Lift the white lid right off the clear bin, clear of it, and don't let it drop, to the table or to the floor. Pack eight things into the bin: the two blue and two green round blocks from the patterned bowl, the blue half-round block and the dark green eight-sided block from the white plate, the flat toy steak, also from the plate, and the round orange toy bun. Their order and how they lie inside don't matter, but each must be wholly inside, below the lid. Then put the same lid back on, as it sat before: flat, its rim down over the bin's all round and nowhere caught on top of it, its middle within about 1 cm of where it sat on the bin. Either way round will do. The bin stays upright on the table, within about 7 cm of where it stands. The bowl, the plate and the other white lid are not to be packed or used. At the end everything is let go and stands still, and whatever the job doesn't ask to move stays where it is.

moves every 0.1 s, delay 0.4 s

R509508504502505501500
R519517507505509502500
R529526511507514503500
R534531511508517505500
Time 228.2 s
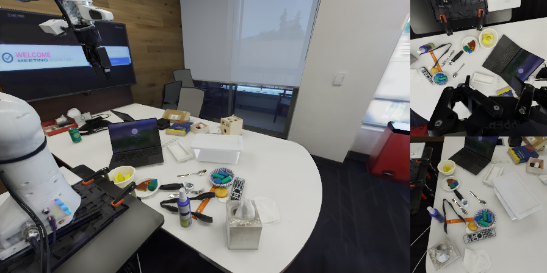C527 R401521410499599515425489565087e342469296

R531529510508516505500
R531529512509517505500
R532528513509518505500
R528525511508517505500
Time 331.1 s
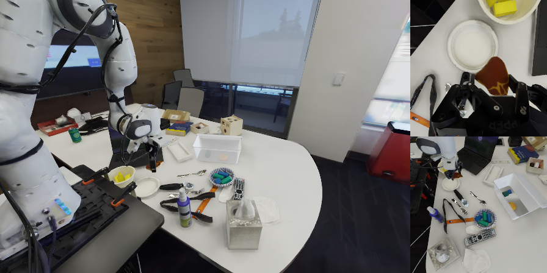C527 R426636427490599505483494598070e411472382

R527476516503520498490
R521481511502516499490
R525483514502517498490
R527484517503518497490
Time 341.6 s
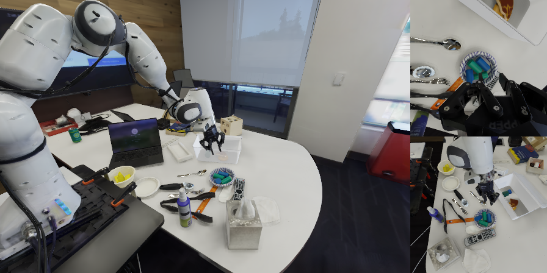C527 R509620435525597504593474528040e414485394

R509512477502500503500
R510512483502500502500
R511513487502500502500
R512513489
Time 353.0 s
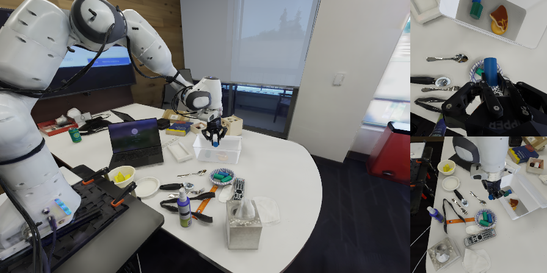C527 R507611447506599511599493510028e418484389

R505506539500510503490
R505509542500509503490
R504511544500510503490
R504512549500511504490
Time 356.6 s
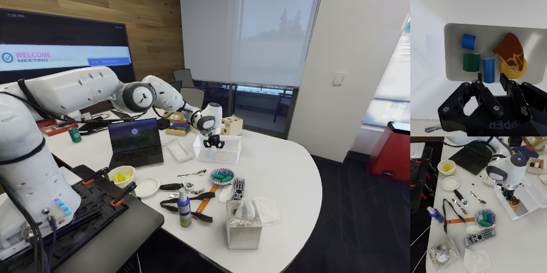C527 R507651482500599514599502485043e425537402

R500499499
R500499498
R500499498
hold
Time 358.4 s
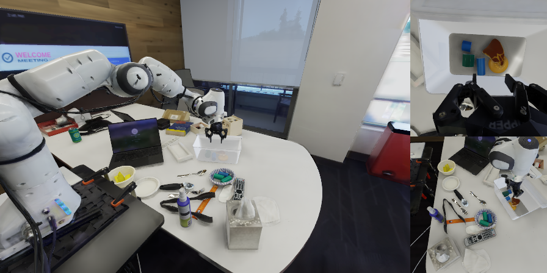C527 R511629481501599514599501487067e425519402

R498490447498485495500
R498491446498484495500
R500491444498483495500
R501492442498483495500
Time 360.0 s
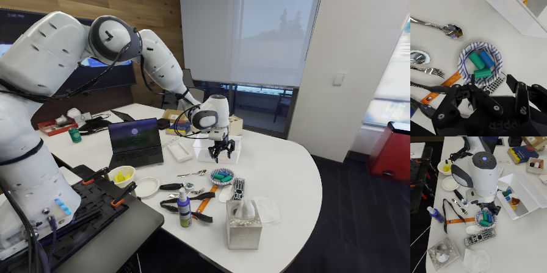C527 R517629429510599507591488540069e428493387

R501505486500494497500
R502505487500494497500
R503506487500495497500
R503506486500495497500
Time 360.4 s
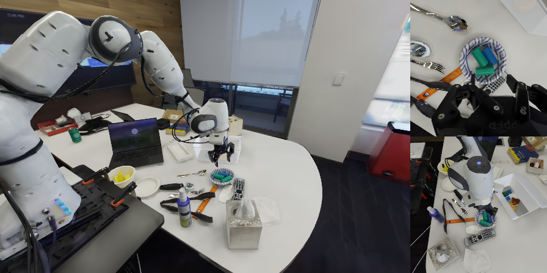C527 R517632425511599507588487545069e429493385

R502505488500496497500
R502503490500496497500
R502501492500497497500
R502499493501497498500
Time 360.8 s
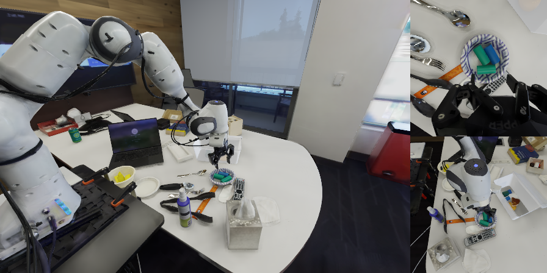C527 R517634423511599507587487548069e429493384

R502499493501498498500
R502499493501498498500
R501499493
R499499496
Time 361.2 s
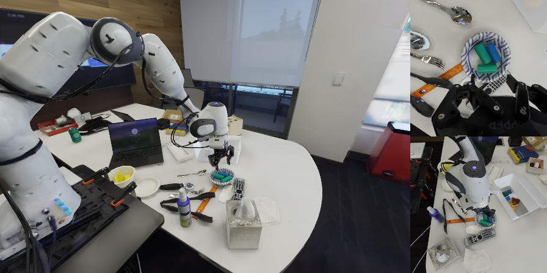C527 R517635422512599507586487549069e430494384

R498498499
R498497501
R498496502
R499496501
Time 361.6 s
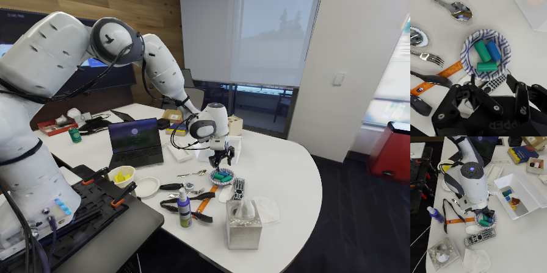C527 R518635420513599507585485551069e430494383

R499497500
R499498500
hold
hold
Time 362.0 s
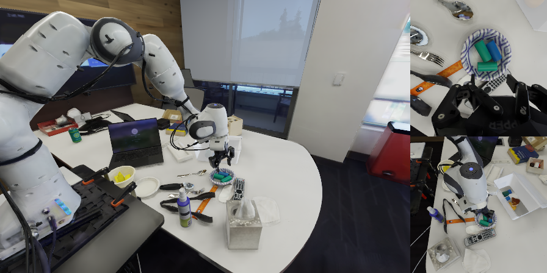C527 R517635421514599508584484551069e430494383

hold
hold
R500507504493499497500
R500513509487498493500
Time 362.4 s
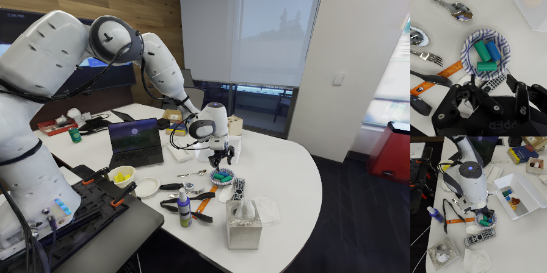C527 R517635421513599508585484551069e429493384

R502520511483498491500
R504527513482499490500
R510535509486500492500
R518539503491500493500
R522531498494500495500
R525529495496501495500
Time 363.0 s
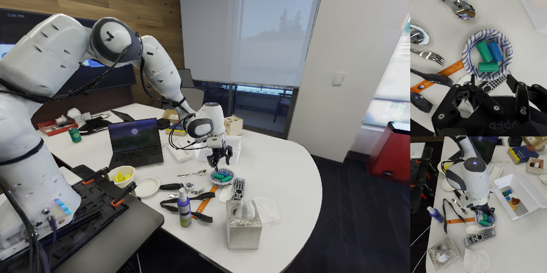C527 R515637423518598498583486555069e426496390

R524526497497501495500
R522524501498501496500
R519523502498501496500
R518522503499500496500
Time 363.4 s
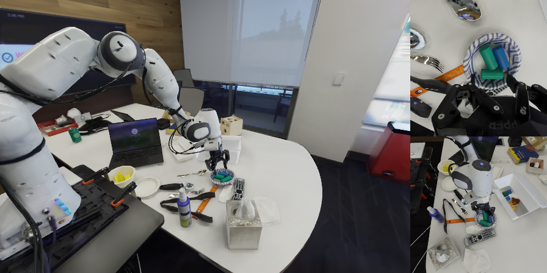C527 R515645424520598493582488556069e424503397

R516520503499500496500
R515516503499500496500
R514515504499501497500
R514515504499501497500
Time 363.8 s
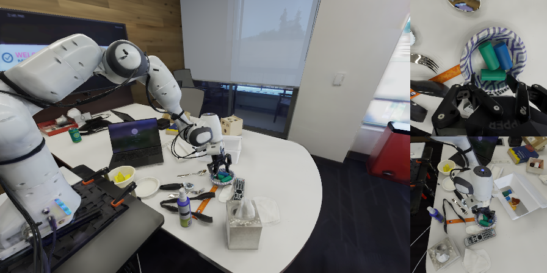C527 R517650422520598491582488556069e426508397

R513516504499501497500
R512516503
R511514503
R511512504
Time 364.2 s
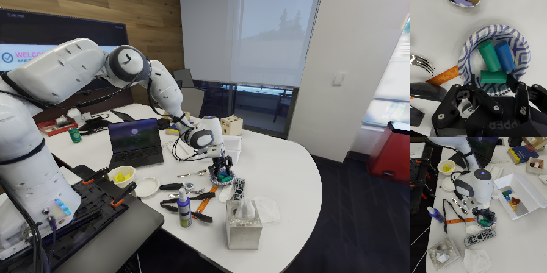C527 R518653422521597491582488556069e427511398

R510509504
R510508504
R509508504
R509508503
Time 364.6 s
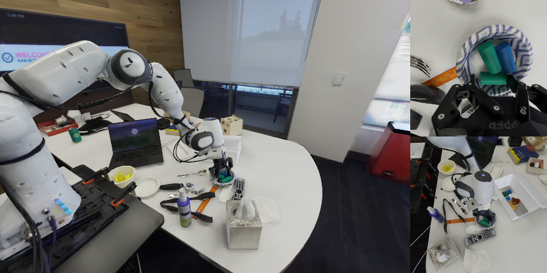C527 R519655422521597491582487556069e428513398

R508508503
R506506502
R504504501
R502501501
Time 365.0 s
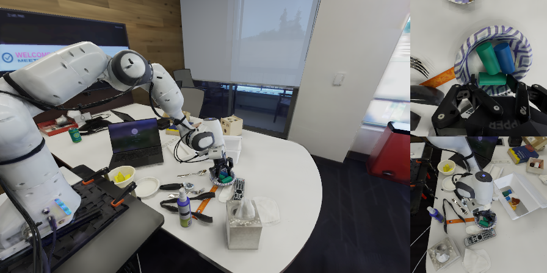C527 R520655422522597491582487556069e428514398

hold
R499497500
R499497500
R498498499
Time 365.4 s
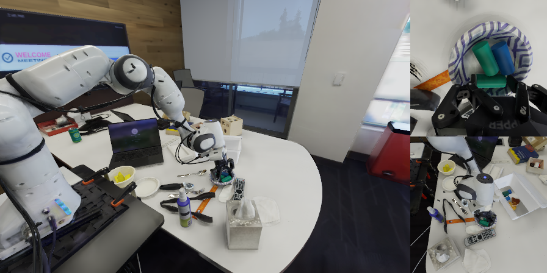C527 R522658423523597490582486555069e429517398

R498498499
R498498499
R498498499
R498498499
R498498499
R498498499
R498498499
R498498499
R498498499
R498498499
R498499500
R499499500
hold
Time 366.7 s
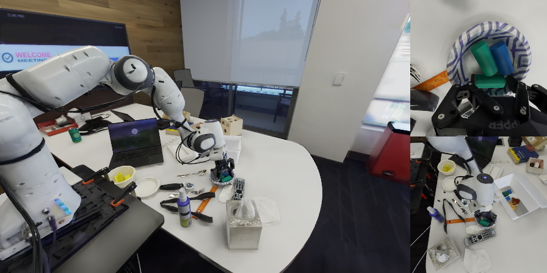C527 R522658423524597490582486555069e429517398

R499500501500499500460
R499501501500499500460
R499501501500499500460
R500501501500499500460
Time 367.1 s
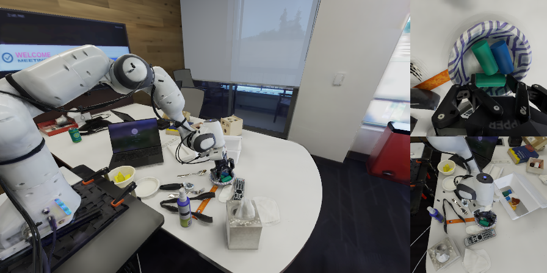C527 R522657422523597490582486555069e429517398

R500501501500500500460
R500501501500500500460
hold
hold
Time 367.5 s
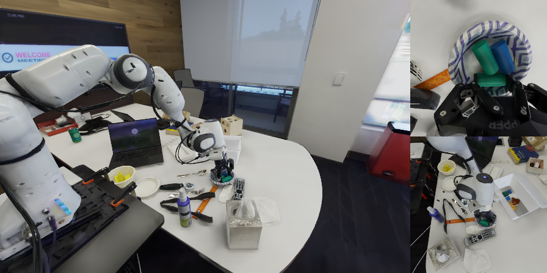C527 R522657422524597490582486555059e428516398

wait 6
R499487501
R497473502
R496453506502502500490
R495437509503504499490
R493424514504507499490
R491419516505510499490
R489422525506513499490
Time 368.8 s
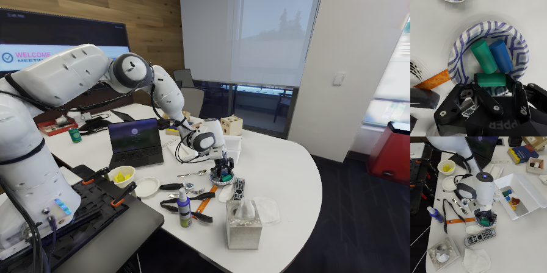C527 R522655424524597491582485556059e428514398

R488426532507514499490
R488444537507514499490
R490461538507513499490
R493474538506513499490
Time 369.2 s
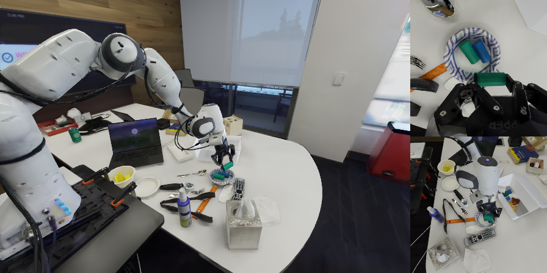C527 R523635430527596494583479551059e423502397

R497486526504510500490
R501491530504510499490
R504493536504510499490
R506495544505510498490
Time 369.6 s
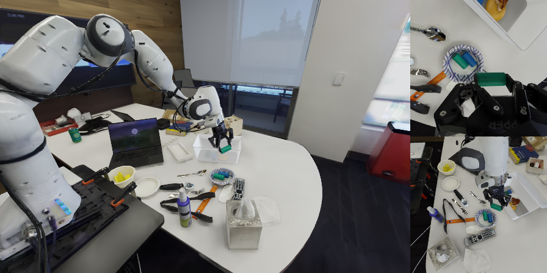C527 R520617444530596500588473539059e416493398

R507498537503508498490
R507502540503509498490
R508505542504510498490
R509506548505511497490
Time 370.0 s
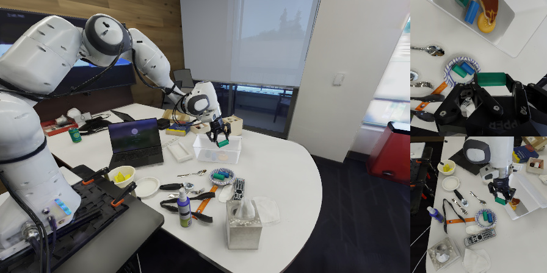C527 R519614452530595502590471533059e414493400

R509506539504509498490
R509509541503508498490
R509512543503508498490
R509514548503508498490
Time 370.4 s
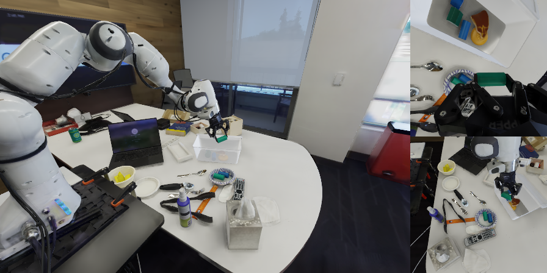C527 R518614465532595504592468524059e412498404

R508513539503507498490
R508524533503506498490
R508534528503507497490
R508532521502506498490
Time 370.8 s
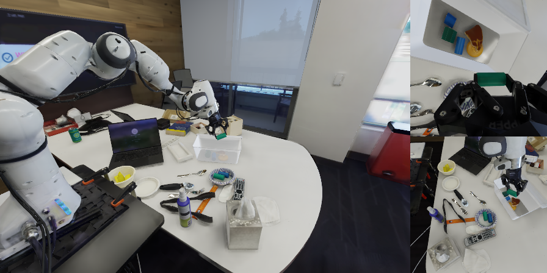C527 R518616476534594506592466517059e412505407

R507539515502505498490
R506543510501503499490
R506546506501503499490
R508544504502502499490
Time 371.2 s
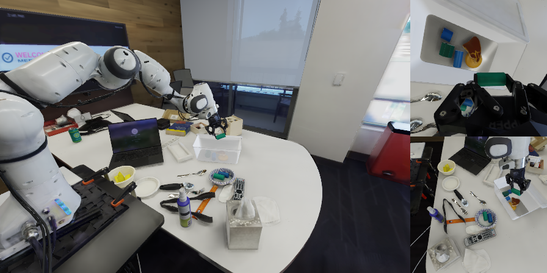C527 R519621483535593507593464513059e413514410

R509537503502502499490
R509531504503502499490
R508525506503502499490
R507521507504502499490
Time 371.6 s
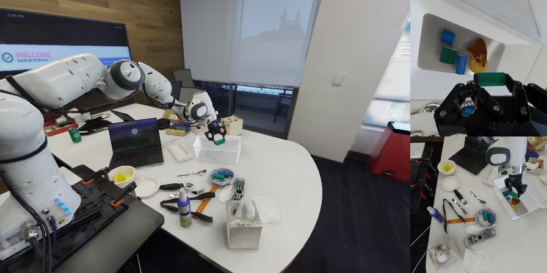C527 R518635484535593505593464511059e414525411

R506518507504502499490
R505516507503501499490
R505515506503501499490
R505512506503502499490
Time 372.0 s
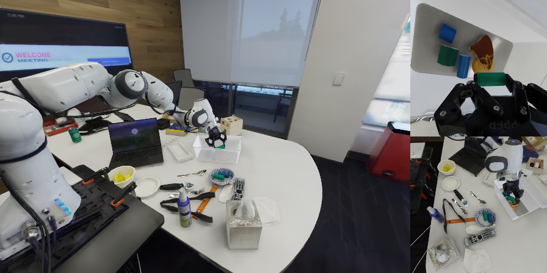C527 R519643483536593504593464511059e416532410

R505512506503502500490
R505512506503502500490
R505510506503502500490
R504509505503502500490
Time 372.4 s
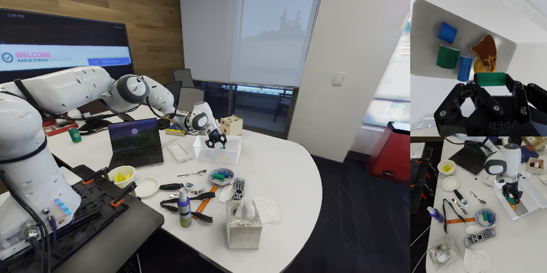C527 R519646483536593504592463511059e416536409

R503507505503502500490
R502506506503502500515
R502504506503502500515
R503504506503502500515
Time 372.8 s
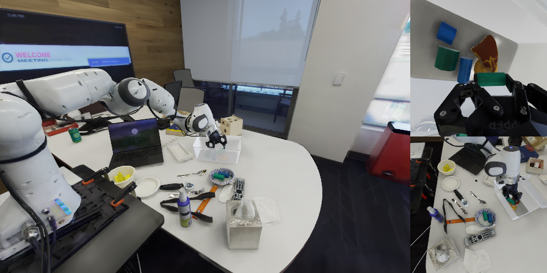C527 R519648483537593505592463511059e417538409

R503504505503502500510
R503504505
R502505504
R502504503
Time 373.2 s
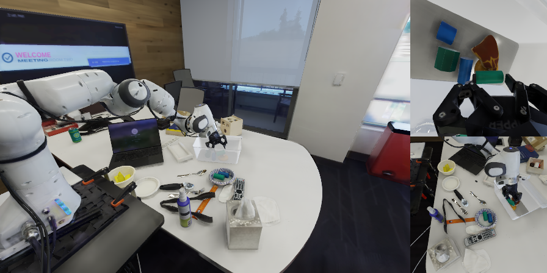C527 R519649483537593505592463511073e417539409

R501502502
hold
hold
hold
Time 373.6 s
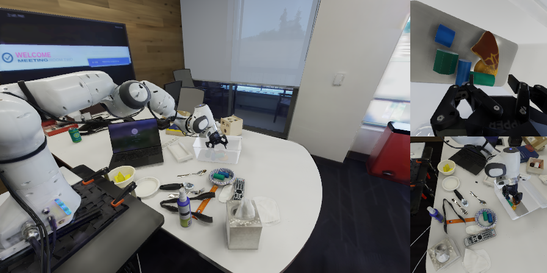C527 R520650484537593506592463509074e417540408

hold
hold
R499500498
R499500498
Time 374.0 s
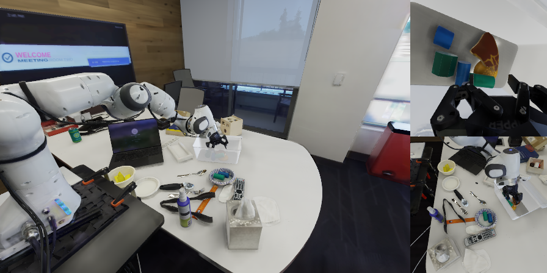C527 R520650484537593507592462508074e418541408

R499500498
R499500498
R499500498
R499500499
R499500499
R499500499
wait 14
R499486500
R499473500
R499456499
R498444499
R496437495
R494435490498500502500
R492450473498501503500
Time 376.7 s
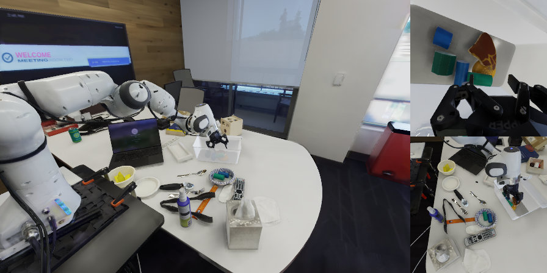C527 R521645485537593507592463507074e417536408

R492465459497502503500
R491482448498507506500
R491491444499513509500
R491495444500515511500
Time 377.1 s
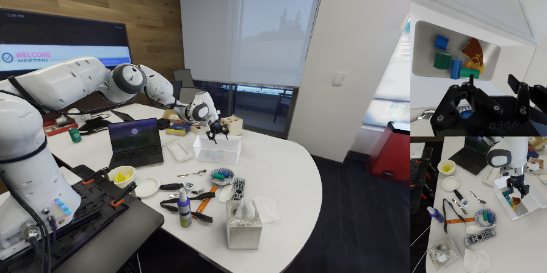C527 R521627486536593508593463506074e415522410

R493494444501516511500
R496493452501515509500
R498494453502515508500
R498495453502515508500
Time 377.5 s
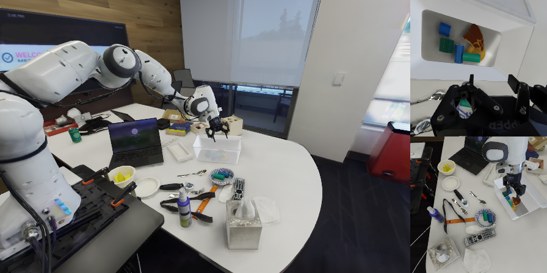C527 R518623471528596503596472497074e414510408

R498496453502515508500
R498498452502517509500
R499500451502519510500
R501499461502516508500
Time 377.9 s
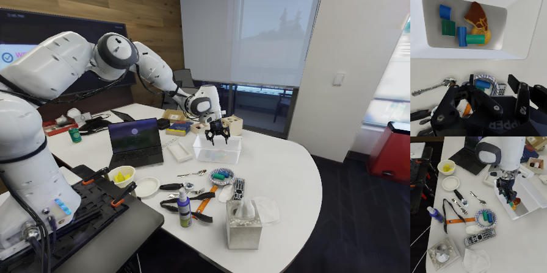C527 R515623457519598500597482484074e415502405

R502503463503515507500
R503506467503515507500
R503506474502512505500
R505510480502509503500
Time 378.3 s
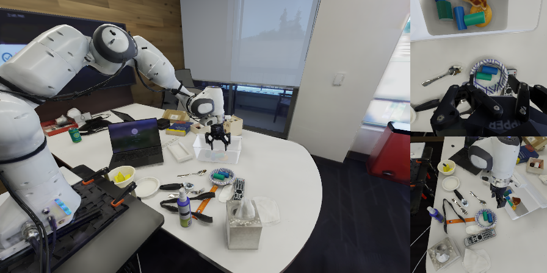C527 R513624445509600498595491471074e417498401

R506512486502507501500
R507513490502506500500
R509513491502505499500
R512513492502504499500
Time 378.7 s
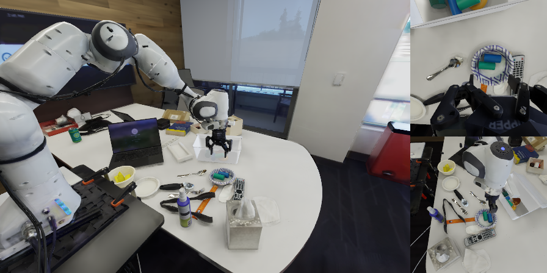C527 R512626435501600498592498460074e419497398

R515512493501504498500
R517512493501503497500
R517513494501503497500
R517513494501503497500
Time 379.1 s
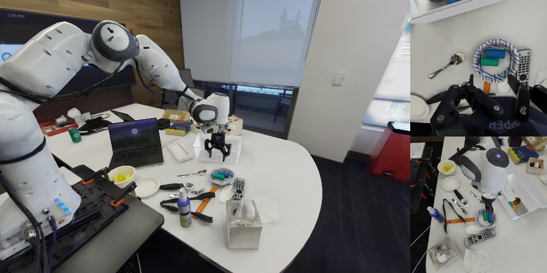C527 R509630432497600499590502457074e420497398

R518512495502503497500
R519510496502503496500
R519507497502502496500
R520506498501502496500
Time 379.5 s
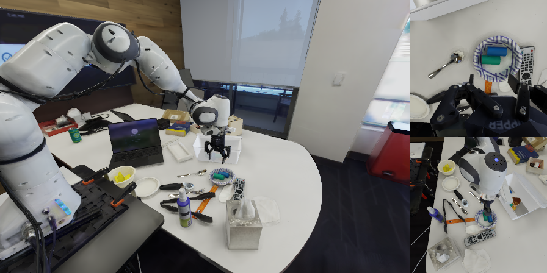C527 R508632430496600498589503455074e421498397

R519505499501501496500
R519505499501501496500
R517505499501501496500
R513504500501501497500
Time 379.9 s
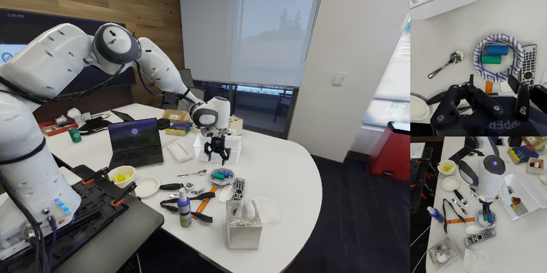C527 R508633429495600499589504454074e422499397

R508503502
R504501503
R501500503
hold
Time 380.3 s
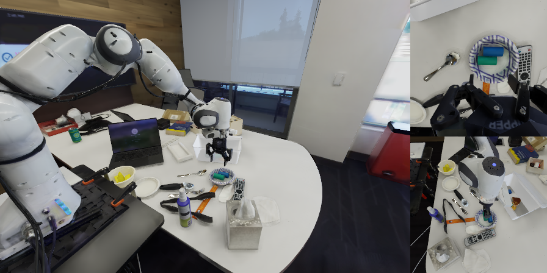C527 R512634428498600500588501453074e423500397

hold
R499499499
R499499498
R499499498
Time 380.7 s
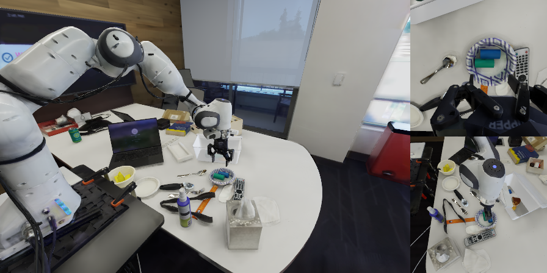C527 R513635429499600500588501453074e423501397

R499499498
R499499498
R498499499
R498499499
R498499499
R498499499
R498499499
R498499499
R498499499
R499499499
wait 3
R499511501499499498495
R499523503498498496495
R499534505497498495500
R500543506497497495500
R502537505498498496500
R505534505499499497500
